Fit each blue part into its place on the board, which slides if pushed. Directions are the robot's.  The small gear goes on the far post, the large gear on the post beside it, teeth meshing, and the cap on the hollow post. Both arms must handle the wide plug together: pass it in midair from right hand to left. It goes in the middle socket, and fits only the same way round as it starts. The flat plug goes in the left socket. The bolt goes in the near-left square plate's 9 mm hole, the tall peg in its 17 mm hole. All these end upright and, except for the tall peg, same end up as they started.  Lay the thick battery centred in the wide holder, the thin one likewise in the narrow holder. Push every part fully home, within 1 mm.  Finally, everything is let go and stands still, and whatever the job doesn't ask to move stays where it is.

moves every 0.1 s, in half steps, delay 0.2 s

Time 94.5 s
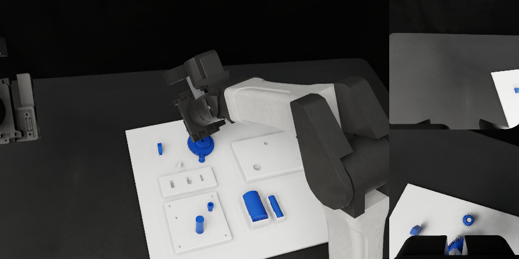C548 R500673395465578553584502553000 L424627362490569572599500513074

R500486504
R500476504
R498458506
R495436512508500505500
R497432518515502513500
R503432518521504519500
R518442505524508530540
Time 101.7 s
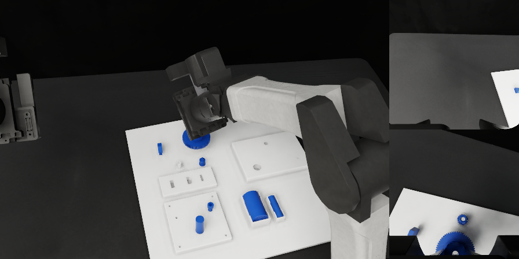C548 R501670396468576557587500548030 L424627362490569572599500513074

R489496515508498505490
R491508509
R496518504
R498520500
R498520496
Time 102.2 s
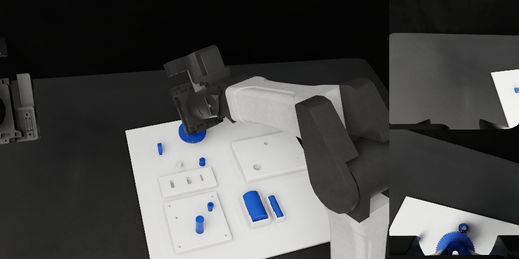C548 R499669399466572560587500549030 L424627362490569572599500513074

R500518494
R500516494
R500514494
R500514494
R500514494
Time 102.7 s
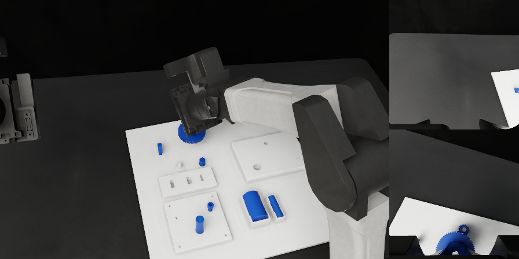C548 R499669399466572561587500549030 L424627362490569572599500513074

R500512494
R500508496
hold
hold
hold
